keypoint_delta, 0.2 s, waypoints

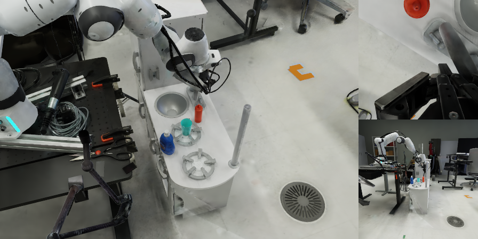R 108 1065 1058, 15 97 21, -80 -1 61, 0. Camera 1202, 0 77 63, 100 -1 0

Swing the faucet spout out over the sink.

R484491494500500498500500498
